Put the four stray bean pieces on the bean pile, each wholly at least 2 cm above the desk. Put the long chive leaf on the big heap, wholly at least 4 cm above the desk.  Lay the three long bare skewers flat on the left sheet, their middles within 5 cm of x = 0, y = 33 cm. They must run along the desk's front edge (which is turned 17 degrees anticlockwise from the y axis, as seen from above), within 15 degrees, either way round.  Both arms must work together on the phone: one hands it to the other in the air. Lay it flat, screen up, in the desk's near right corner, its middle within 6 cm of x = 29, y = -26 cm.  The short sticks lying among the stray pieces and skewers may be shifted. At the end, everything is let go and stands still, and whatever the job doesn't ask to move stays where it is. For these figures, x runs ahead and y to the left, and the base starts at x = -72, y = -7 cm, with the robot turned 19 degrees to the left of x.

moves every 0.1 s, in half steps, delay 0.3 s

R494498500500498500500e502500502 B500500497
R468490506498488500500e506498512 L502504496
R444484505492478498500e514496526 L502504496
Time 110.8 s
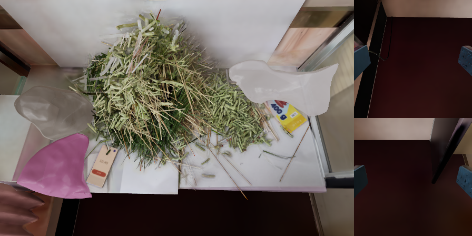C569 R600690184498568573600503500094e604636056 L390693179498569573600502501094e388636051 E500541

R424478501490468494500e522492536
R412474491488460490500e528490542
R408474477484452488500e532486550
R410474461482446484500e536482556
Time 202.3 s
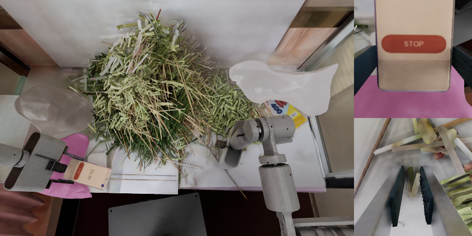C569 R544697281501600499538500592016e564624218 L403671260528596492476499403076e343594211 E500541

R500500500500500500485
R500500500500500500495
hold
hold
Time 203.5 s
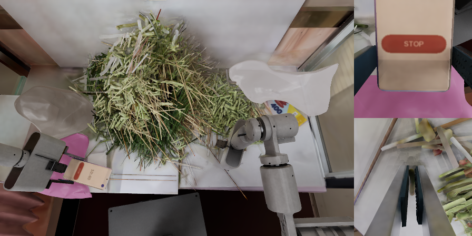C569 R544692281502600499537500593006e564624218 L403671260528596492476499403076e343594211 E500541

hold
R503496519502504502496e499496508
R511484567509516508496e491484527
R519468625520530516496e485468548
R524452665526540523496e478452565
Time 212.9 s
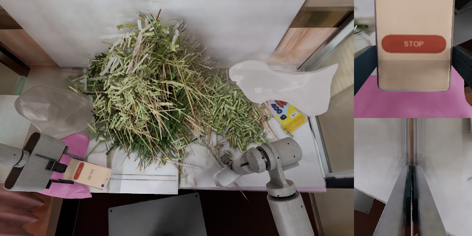C569 R543694262501600499582500557001e574630205 L403671260528596492476499403076e343594211 E500541

hold
hold
hold
R469494501495484503500e489494518
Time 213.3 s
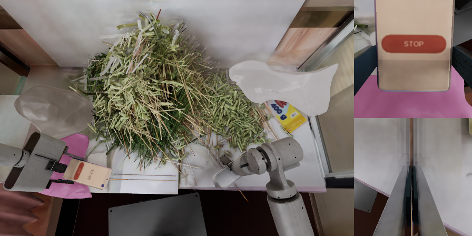C569 R542691261501600499582499557001e572629206 L403671260528596492476499403076e343594211 E500541

R411478497487448506500e465476559
R379462493485424505500e449458584
R409464496489438502500e457462570
R464482500496474501500e480480533
R492494501
hold
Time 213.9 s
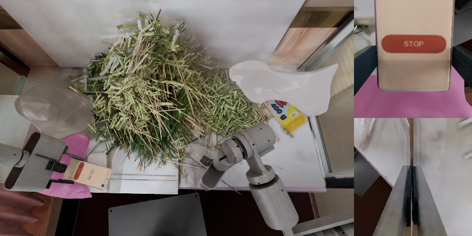C569 R525687260500600491555508583001e567625216 L403671260528596492476499403076e343594211 E500541

hold
hold
R486504498498498500500e487498502
R442514494498492502500e459496505
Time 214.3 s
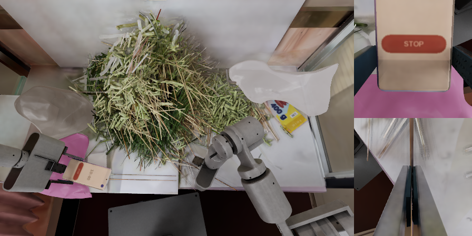C569 R521685260500599490549509587001e563623220 L402671260528596492476499403076e342594210 E500541

R386520490499482506500e426490507
R345522481501472506500e397482506
R324518471503466505500e379472505
R319508466508462503500e374460500
R332498465512460502500e381454494
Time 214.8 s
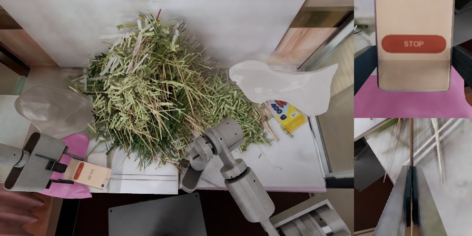C569 R506689258499599488541511590001e553621220 L403671260528596492476499403076e343594211 E500541

R358492467514462500500e398454490
R393490473514468500500e421460488
R436490485510480500500e455474492
R474494495504492501500e480488497
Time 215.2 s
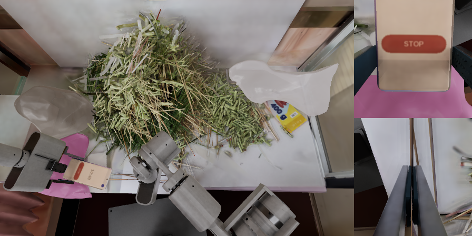C569 R467691250500600495511505599001e528613220 L403671260528596492476499403076e342594210 E500541

R494498499
hold
hold
hold
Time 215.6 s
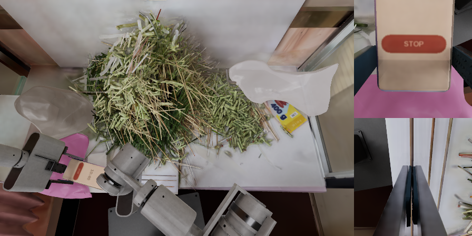C569 R459689248501600499502501600001e520608219 L403671260528596492476499403076e342594210 E500541

R500512502
R500524500
R500528500
R500524500
R500516500
R500512500
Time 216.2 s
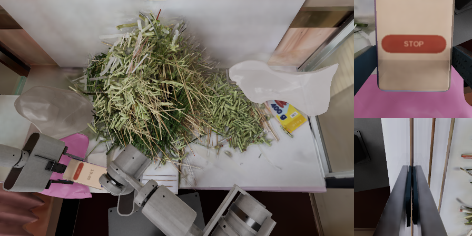C569 R459693249500600499502501600001e520609219 L403671260528596492476499403076e342594210 E500541

R500508500500500500514e503494509
R500502500500500500510e502494511
hold
hold
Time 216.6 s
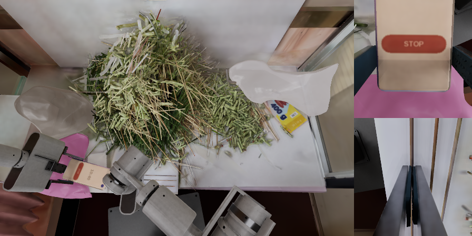C569 R459696248501600499502501600003e519609218 L403671260528596492476499403076e342594210 E500541

hold
hold
hold
R500488500
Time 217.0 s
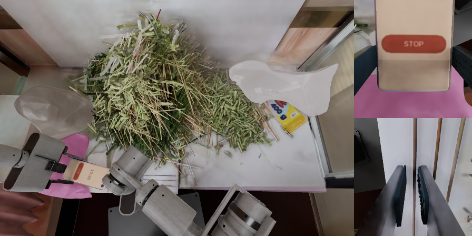C569 R459696248500600499501501600011e520608219 L403671260528596492476499403076e342594210 E500541

R500476500
R500484500
R500484500
R500476500
R500482500
R500482500500500500540
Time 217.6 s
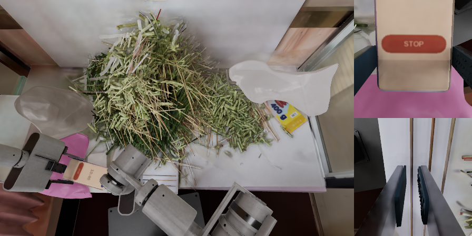C569 R459693249500600500501500600011e520608220 L403671260528596492476499403076e342594210 E500541

R500474500500500500540e505488517
R500470500500500500540e506486521
R500470502500500498540
R500472502500500500540
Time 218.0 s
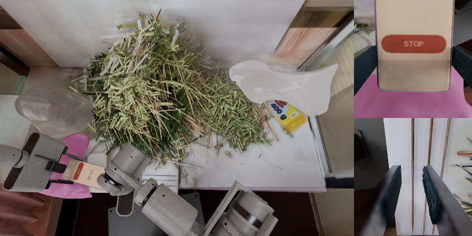C569 R459689248501600500502500600028e521608221 L403671260528596492476499403076e342594210 E500541

R500484500500500500533
R498494498500500500519
R500500500500500500506
hold
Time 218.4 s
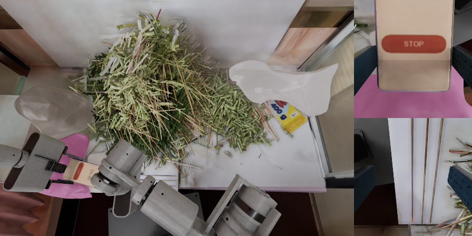C569 R459683249501600500502500600082e521606223 L403671260528596492476499403076e342594210 E500541

hold
R479492506503504507500e502500502
R425474519508514526500e503496507
R373448530510522546500e504494511
R350422530508526556500e506492513
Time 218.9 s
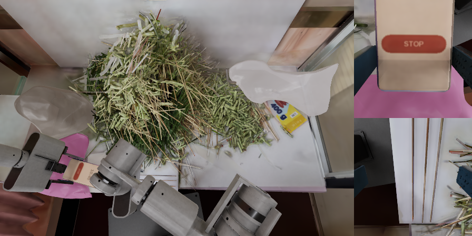C569 R458682249500600500503500600094e521605224 L403671260528596492476499403076e342594210 E500541

R364414523505524552500e504490511
R412436513502516535500e501494508
R466474506500506514500e502498502
R494496501
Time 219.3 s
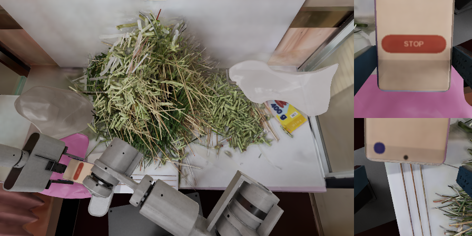C569 R433670254469595509520498598094e522604226 L403671260528596492476499403076e342594210 E500541

hold
hold
hold
R494506497500498500500e501492508
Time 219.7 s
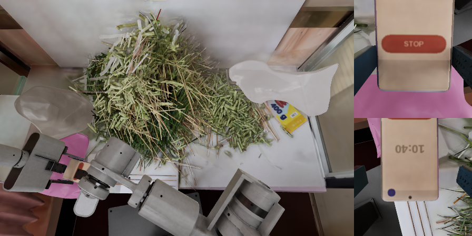C569 R425664256459591511525500597094e522603227 L403671260528596492476499403076e342594210 E500541

R485516495e502476523
R486518500e502472525
R495508505e502486513
R500500502
hold
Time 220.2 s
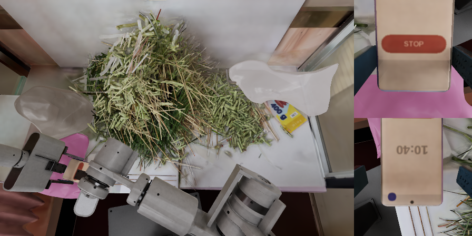C569 R423667255459591510524500597094e522601229 L403671260528596492476499403076e342594210 E500541

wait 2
R498508500e502498502
R496524497e501496504
R498528500e501496504
R500514500e502498502
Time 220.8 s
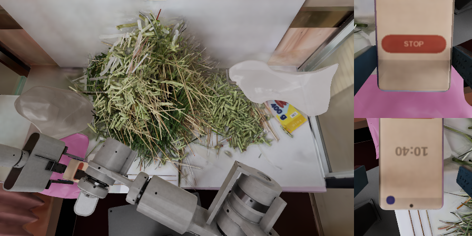C569 R423668256459591510524500597094e522599230 L403671260528596492476499403076e342594210 E500541

hold
hold
hold
hold
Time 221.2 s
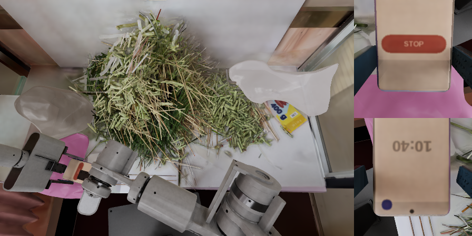C569 R423672255459591510524500597094e522599231 L403671260528596492476499403076e342594210 E500541

R498500500500500500472
R500500500500500500472
R500500500500500500482
R500500500500500500491
R500500500500500500491
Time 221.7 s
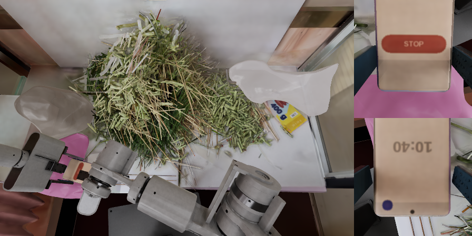C569 R423672255459591510524500597080e522599231 L403671260528596492476499403076e342594210 E500541

R500500500500500500492
hold
hold
hold
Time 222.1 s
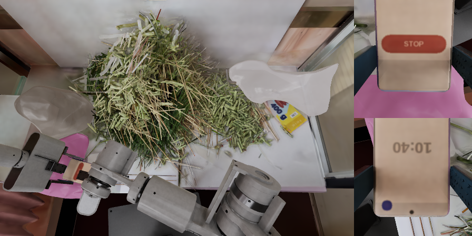C569 R423672255459591510524500597076e522598231 L403671260528596492475499403076e342594210 E500541

hold
L500500500500500500520
L500500500500500500520
L500500500500500500512
hold
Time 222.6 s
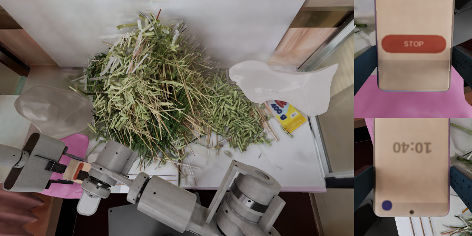C569 R423672255459591510524500597076e522598231 L403671260528596492475499403079e342594210 E500541

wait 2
L496488499
L492478501
L489474502e503510494
L489474502e505514493
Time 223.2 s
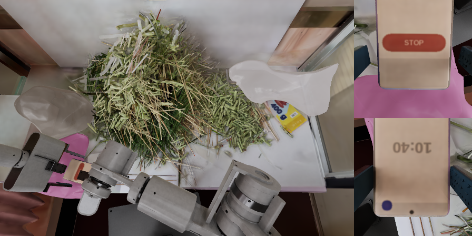C569 R423672255459591510524500597076e522599231 L403671260528596492475499403094e342594210 E500541

L491474503
L491476503
L498488502
hold
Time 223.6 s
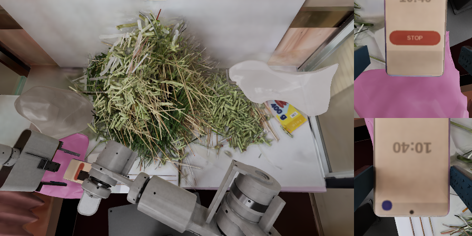C569 R423672255459591510524500597076e522599231 L401665261528596492476499403094e342594210 E500541

hold
hold
R506502501498500502490e508506501
R524508500491502505490e526520501
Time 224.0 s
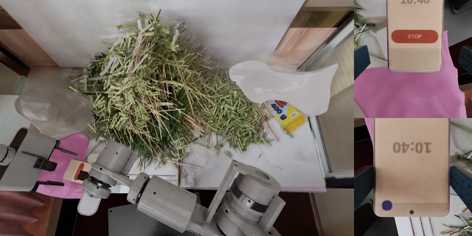C569 R423672255459591510524500597076e523599231 L400663261528596493475500403094e342594210 E500541

R550514505482504507490e553540499
R579520514476506510490e576554495
R609522526476510512490e601564490
R642522538479512513490e622568479
R672518549485512514490e640566466
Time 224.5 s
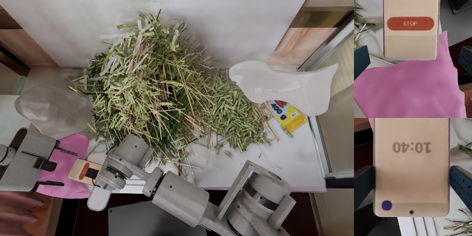C569 R429673256455589503525510596076e531605230 L400663261528596493475500403094e342594210 E500541

R702516554494512511490e652556456
R727510551503508505490e658540447
R737498540513504498490e657522443
R733488526518498493490e649506439
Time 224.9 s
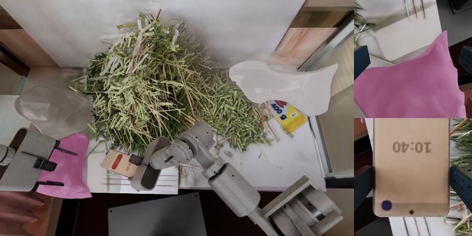C569 R461677264446584496530524592076e557617225 L400663261528596493476500403094e342594210 E500541

R716480508521492487490e634490443
R688472495521488483490e619478450
R649472486519486483490e594472462
R606476486513486484490e568474473
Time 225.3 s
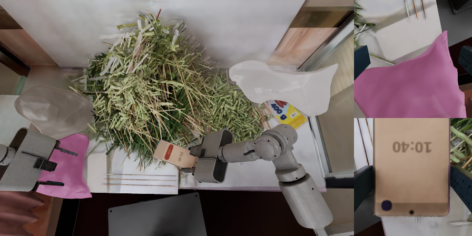C569 R509675272448585504531514594076e587621214 L400663261528596493475500403094e342594210 E500541

R561486490508492489490e539482487
R523494496e516494493
R504498499
hold
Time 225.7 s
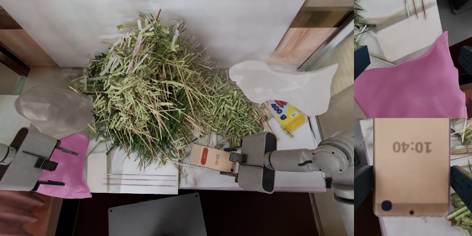C569 R537669269457590510523500597076e606617206 L401663261528596492475500403094e342594211 E500541

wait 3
R506504503498506502490e499502496
R522516512495522503490e500510478
R545532520495546503490e500520453
R577548526493566505490e502526431
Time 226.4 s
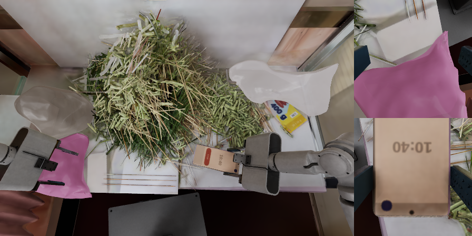C569 R539669269458590511523499597076e608617204 L401663261528596492475500403094e342594211 E500541

R612560522491578505490e503526415
R647566510491586503490e505522403
R674564491492590499490e507514396
R692556471495588495490e509506396
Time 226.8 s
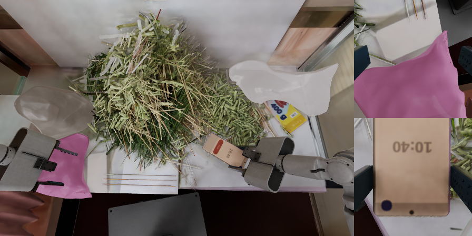C569 R551676274461589523557504582076e608620194 L400663261528596493475500403094e342594210 E500541

R695544458497578491490e509496402
R678530451500566490490e509490416
R642514454502550490490e507490436
R587506467501530494490e503492460
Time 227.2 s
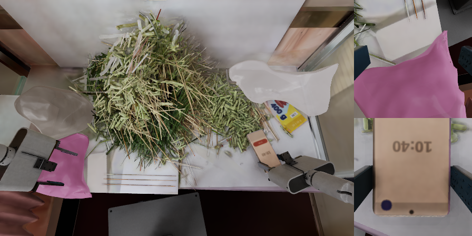C569 R589688271484591538595505530076e609623174 L400663261528596493475500403094e342594210 E500541

R533502486500512498490e502496486
R505502497
hold
hold
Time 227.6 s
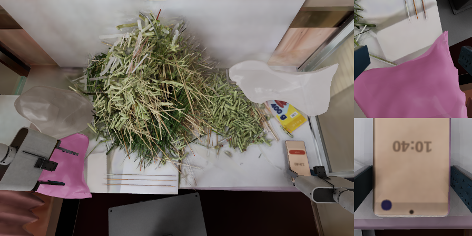C569 R614691262501591541600499498076e610621161 L401663261528596492475500403094e342594211 E500541

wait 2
R500510500
R500522500
R500516500
R500508500
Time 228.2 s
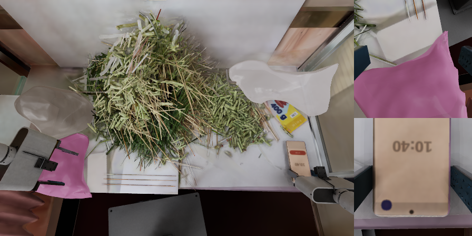C569 R614691263501591542600500498076e610622161 L401663261528596492475500403094e342594211 E500541

R500508500
R500508500
R500504500
R500502500500500500520
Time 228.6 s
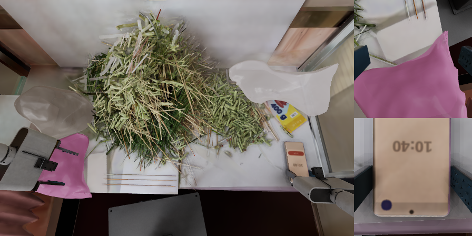C569 R614695262501591541600500497076e609622160 L401663261528596492475500403094e342594211 E500541

R500502500500498500520
R500500500500498500512
hold
hold
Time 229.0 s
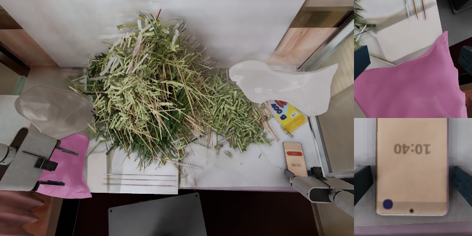C569 R614695263501591542600500497088e609622160 L401663261528596492475500403094e342594211 E500541

hold
R500488498
R498476498
R499472496
R501480496
R501480496
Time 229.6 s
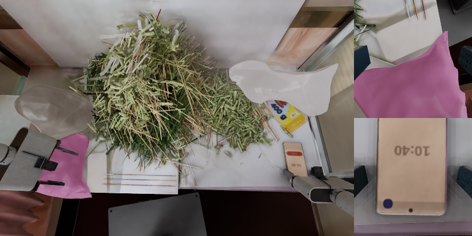C569 R614694263501591542600499498094e609622160 L401663261528596492475500403094e342594211 E500541

R501474496
R501472496
R501472496
R501480496
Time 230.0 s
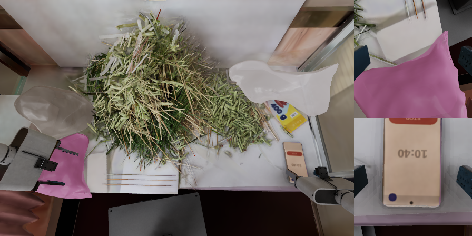C569 R614689262501591542600500498094e611621160 L401663261528596492475500403094e342594211 E500541

R500492498
hold
hold
hold
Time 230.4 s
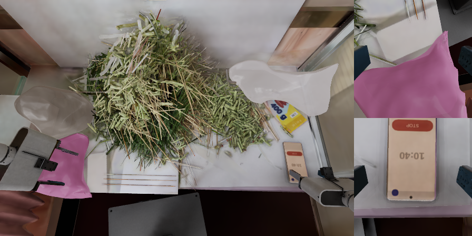C569 R614684261501591542600499498094e613620160 L401663261528596492475500403094e342594211 E500541

hold
hold
hold
hold
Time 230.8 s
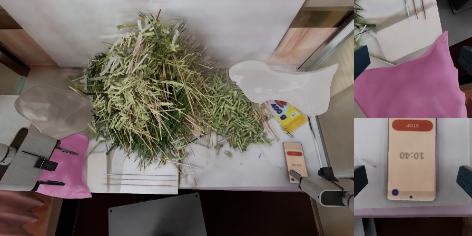C569 R614684261501591542600499498094e613620159 L401663261528596492475500403094e342594211 E500541

hold
hold
hold
hold
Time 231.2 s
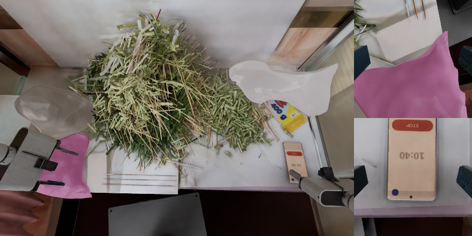C569 R614684261501591542600499498094e613620159 L401663261528596492475500403094e342594211 E500541

hold
hold
hold
hold
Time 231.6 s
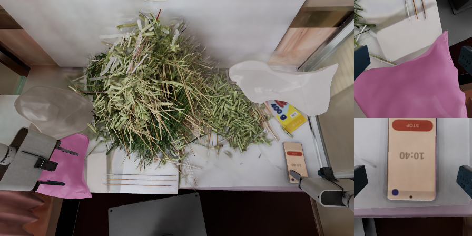C569 R614684261501591542600499498094e613620159 L401663261528596492475500403094e342594211 E500541

done
